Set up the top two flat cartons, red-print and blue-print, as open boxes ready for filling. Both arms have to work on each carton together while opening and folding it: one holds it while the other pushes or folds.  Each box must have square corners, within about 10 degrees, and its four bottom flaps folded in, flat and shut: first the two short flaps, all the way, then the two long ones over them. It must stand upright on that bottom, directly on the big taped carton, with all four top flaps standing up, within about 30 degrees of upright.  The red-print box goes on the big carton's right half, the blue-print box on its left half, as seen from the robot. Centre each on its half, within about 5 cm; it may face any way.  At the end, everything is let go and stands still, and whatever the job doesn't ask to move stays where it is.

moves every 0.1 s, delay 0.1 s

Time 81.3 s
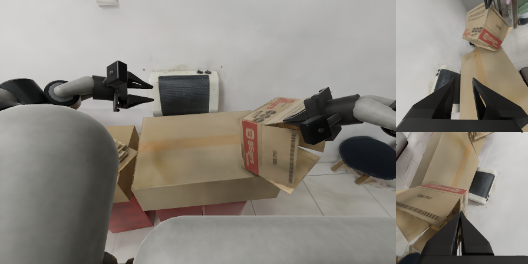C545 R554572333449569552457428554002e612503235 L465560351581538544508568427034e412514251

R483499521499499497499 L487486501509496507500
R482501525496500497499 L484485501511496509500
R483500522497500498499 L487488500509497508500
R481503520497499498499 L486486500510497508500
R480505524496500497499 L485485500512496509500
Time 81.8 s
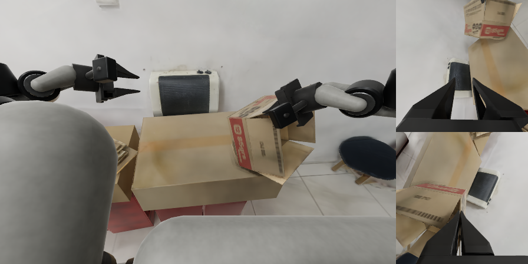C545 R546572344453574549453433557002e614509250 L457554351573540556502580440034e414507246

R484503522497500498499e496505531 L487487499509496507500
R481504519494499497499e492504533 L486487500509496507500
R479501525493500494499 L483488500511495509500
R482501521494500494499 L486489501509496508500
R480505518493499495499 L486488501509496508500
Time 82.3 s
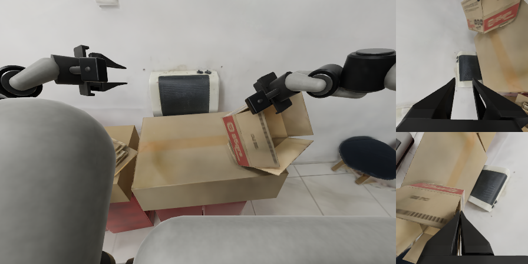C545 R537575354459582540448443563002e611514266 L450547351564539566494589454034e417501241

R479506523491499493499 L482487501511495509500
R485505522493501494499 L485489500509495507500
R479507518493499495499 L485488500509495508500
R479511521491499493499 L483487501511495509500
R486509521493501494499 L485488501509496507500
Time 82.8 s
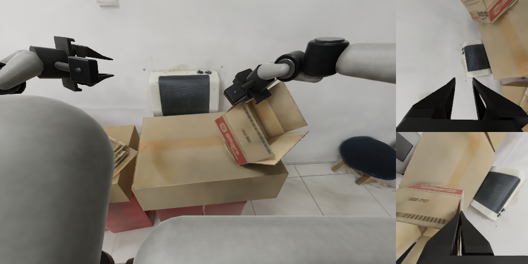C545 R530579364469590530443457570002e604518281 L443542352554535576484593468034e419498238

R482512517492499494499 L493494500504498503500
R481515520491499493499
R486513519493500494499
R482516514492499494499
R482517517491499493499 Le498505496
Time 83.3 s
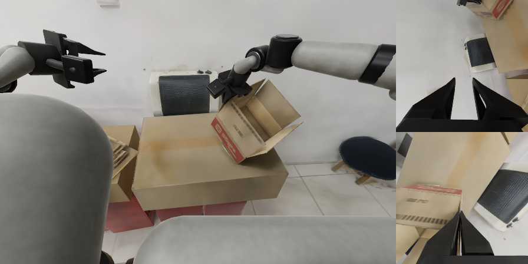C545 R522587374480597515440476576002e591525296 L441541352552534579482594471034e420497236

R487515516493499494499 Le497505496
R486515509494498495499 L501497502
R488513509495499496499 L499498501
R491512510495499496499 L498501500
R494508505496499497499
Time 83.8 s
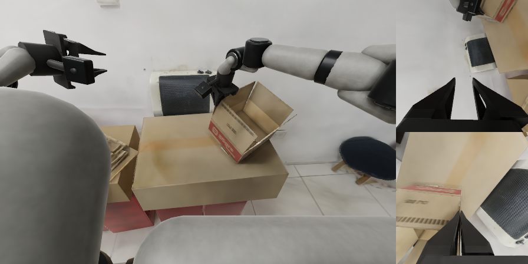C545 R518592379488599506438488578002e580528303 L442538352552534578482594471034e420495236

R495505504497499498499
R496505505498499498499
R498506505498499498499
R497505503498499498499
R498504502498499498499
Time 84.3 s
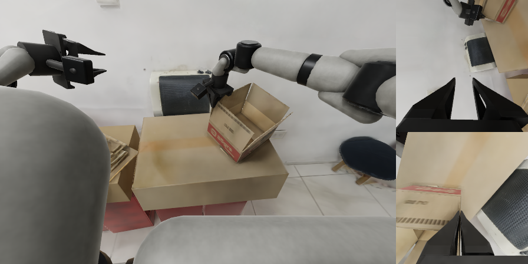C545 R516594381491600502438493578002e573530306 L442538352552534578482594471034e420496236

R498504502e488496503
R498504503498499498499e487495503
R498503503
R498501502
hold
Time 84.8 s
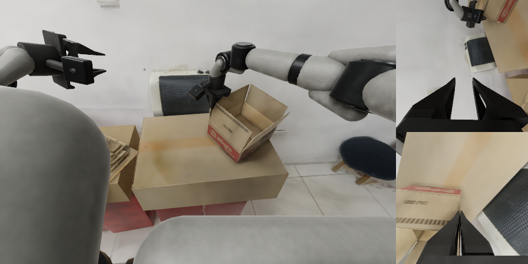C545 R515596381493600500437496578002e569530307 L442538352552534578482594471034e420496235

R500499502 Le498504498
R501499501 Le498504498
L502496501
L502496501
hold
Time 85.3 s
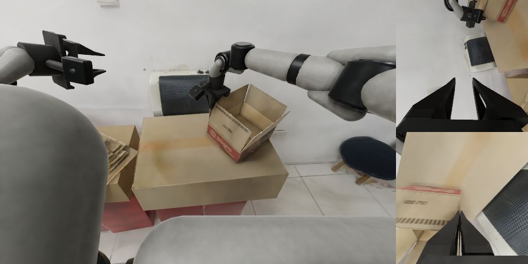C545 R515596382493600500437496577002e569530307 L441538352552534579482594471034e419497235

hold
hold
hold
hold
hold
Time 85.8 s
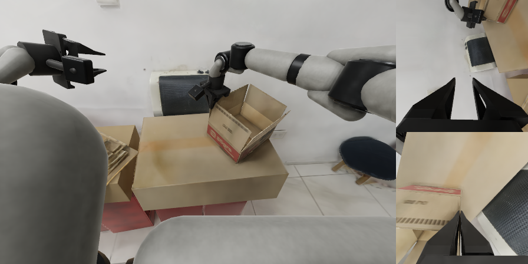C545 R515596382493600500437496577002e569530307 L442538352552534578482594471034e419497235

hold
R497500498
R494501496
R496502496
R496502495
R496503496
R495503495e495494500
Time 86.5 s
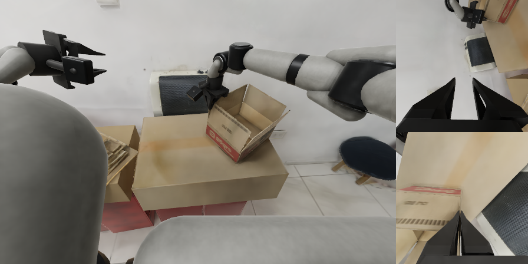C545 R513596380494600500436496577002e569529307 L442538352552534578482594471034e419497235

R495504495e495494500
R496504495
R497506496
R496505495
R497506496
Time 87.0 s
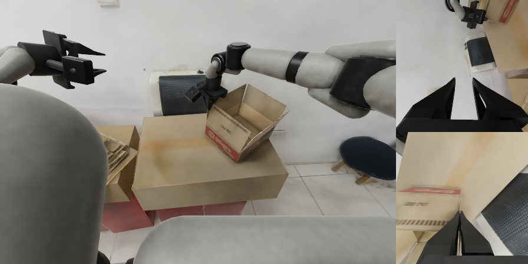C545 R512596380494600501436495577002e568528306 L442538352552534578482594471034e419497235

R498505496
R499505496
R499505496
R499505496
R500505497
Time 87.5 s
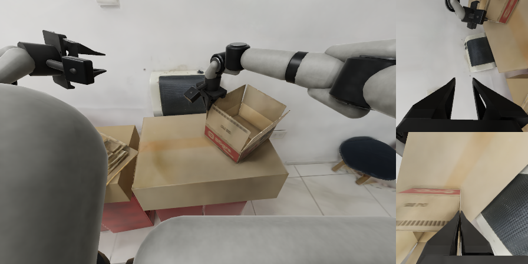C545 R512596379494600501436495577002e568528306 L442538352552534578482594471034e419497235

R500505497
R500505497
R500504497
R500504497
R500504497
R501504498
R500504497
R500504497
R500504497
R501504498498501500514
R501504498498501500513
R499504497498500500511
hold
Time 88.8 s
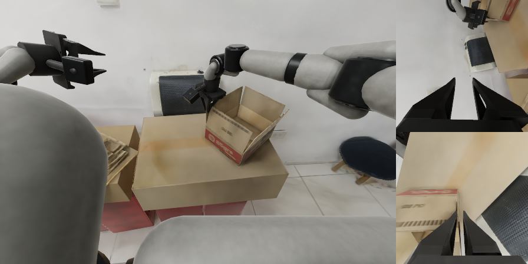C545 R511597378493600500436496577013e568528306 L442538352552534578482594471034e419497235

hold
hold
R502485500
R502470500
R504458500
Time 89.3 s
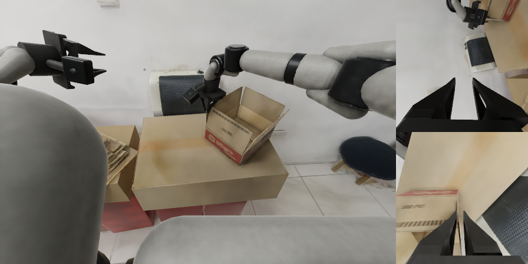C545 R511596377493600497437498577013e570526306 L442538352552534578482594471034e419497235

R505451502
R519454492505500501513
R533458482506500502513
R545461479507500502508e547463466
R549462481507501502500e543464462
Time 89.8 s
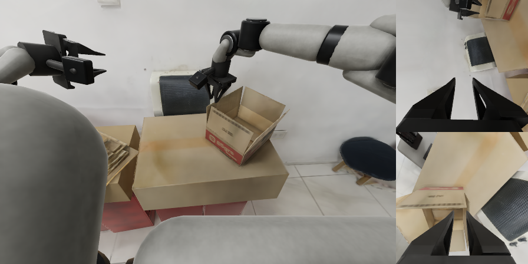C545 R520578370490600501435493576025e582515298 L442538352552534579482594471034e419497235

R547461479508500502487
R542461476508499503487
R542462476507499503492
R544463476507500503500
R543462476507499503500
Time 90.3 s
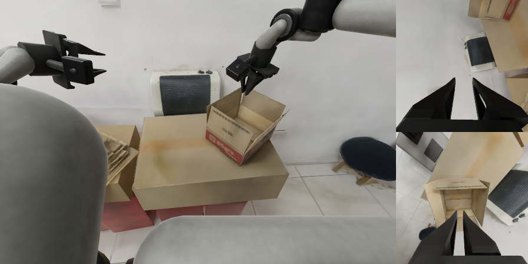C545 R543563358486599510436483575011e599503277 L442538352552534578482594471034e419497235

R542462475507499503500
R542463475508499503500
R542463474508499503500
R542464473507499503500
R542463473507499503500
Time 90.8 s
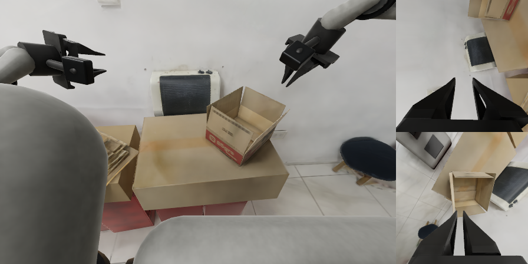C545 R564548345480596519436473572011e608498255 L442538352552534578482594471034e419497235

R524475484505500501500
R508487495503500500500
R496494499
R496495499
R496495500
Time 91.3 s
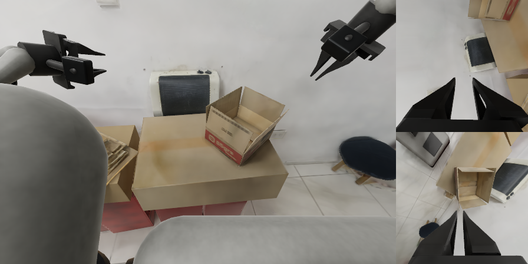C545 R571543341478595522438469572011e610496245 L442538352552534578482594471034e419497235

R496496500
R497496500
R499497500
R500497500
R500498500
hold
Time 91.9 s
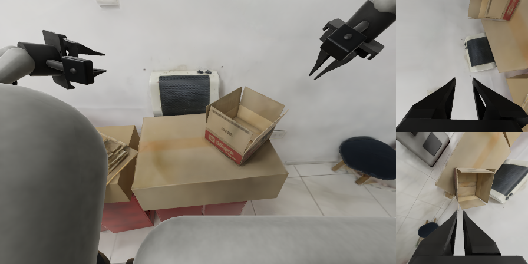C545 R570542341478595523437469571011e610497245 L442538352552534578482594471034e419498235

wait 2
R500506500e500506500 L500506500e500506499
R500513499e500513500 L500513500e500513499
R501522499e499519500 L502515501e501517500
R504526500e498524499 L502516501e502520500
R504523502e499524500 L502526498e502522500
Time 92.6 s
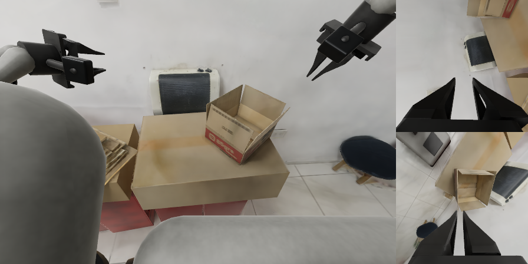C545 R570546341479595523436469570011e610500245 L442541353551534579481594472034e419501236

R501522501e500523500 L502526498e501523500
R501524500e499523500 L503518500e501521500
R503525500e498525499 L502515502e502522499
R503523501e499524499 L502524499e501523499
R501524501e500523500 L503526498e500523500
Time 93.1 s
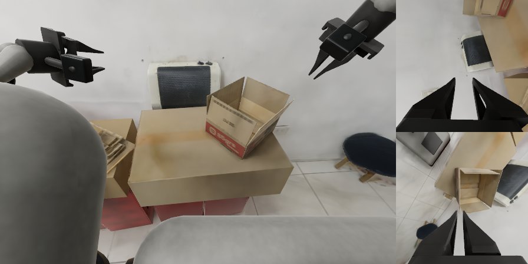C544 R570546338478595523436468570011e611501242 L441545349551535579482594470034e420502232

R501524500e499523500 L503517501e502520500
R503525500e498525499 L502514501e503521499
R503523501e499524499 L502526498e502523499
R501524500e500523500 L502528498e500523500
R501519500e499517501 L503512501e501515500
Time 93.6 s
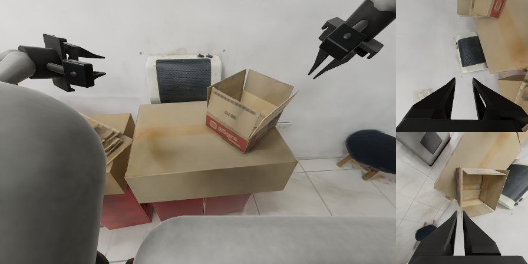C545 R568546341478595523435469569011e609500246 L440545353551535578482594470034e418501236

R503513501e498512500 L502502501e502509499
R503507501e498508500 L502503499e502505499
R503506501e498507500 L501501500e502504499
R503506501e498507500 L500501501e502504500
R503506501e497508500 L500502501e503504500
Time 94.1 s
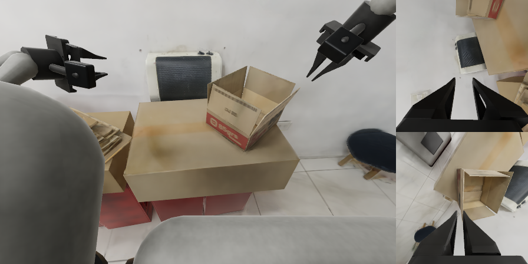C545 R569544343478595522435469569011e611498248 L442541354551534579481594471034e420500237

R503505502e498507499 L501506498e502505499
R501506501e499506500 L502509497e501505499
R501505501e499505500 L503503499e501504500
R502505501e499506500 L503499500e502503500
R502506501e499506500 L501502500e502504500
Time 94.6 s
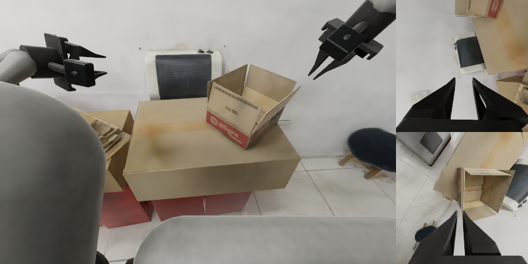C545 R569543343478595523435469569011e611498247 L442541354551534579482594471034e420499237

R502507501e498507500 L500503500e502504500
R504507501e498507499 L500502501e502504500
R504505501e499507499 L501505499e502505499
R501505500e500505500 L502509498e500505500
R502505501e499505500 L502504499e501504500
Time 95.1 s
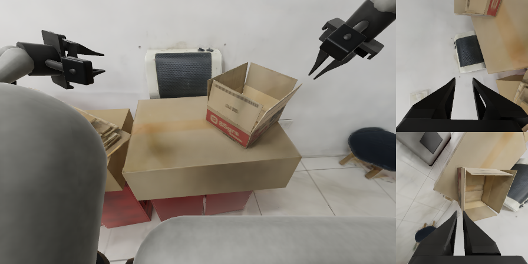C545 R568544343479595524436468570011e608499246 L440543354551535579482594470034e418500237

R501508500e499505501 L502501500e501503500
R501506500e499505500 Le502502499
R502504501e499504500 Le502502499
R503503501e498504499 Le502502499
R504503502e498504499 Le502501499
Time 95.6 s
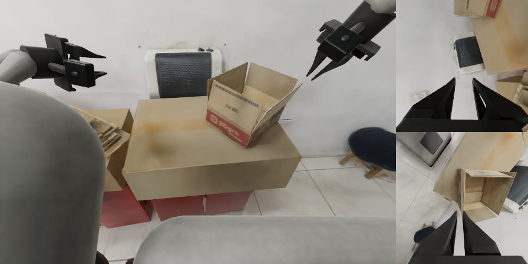C545 R567545342478595523436469570011e609499247 L440543354552534578482594471034e417501237

R504503502e498504499 Le502501499
R503503501
R502502500
R502502500
hold
hold
